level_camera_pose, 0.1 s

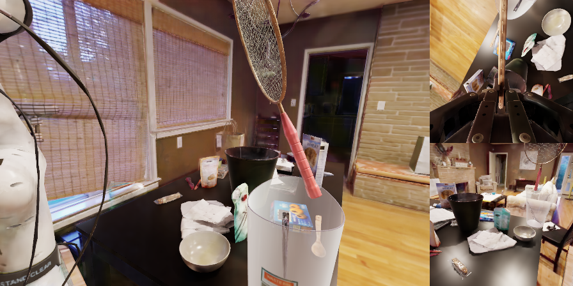R 32 -262 509, 38 86 34, -92 40 0, 8. Camera 531, 0 20 98, 100 -2 0
R508435377538586534408540500008

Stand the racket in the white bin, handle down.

R515442372537587533407536510000
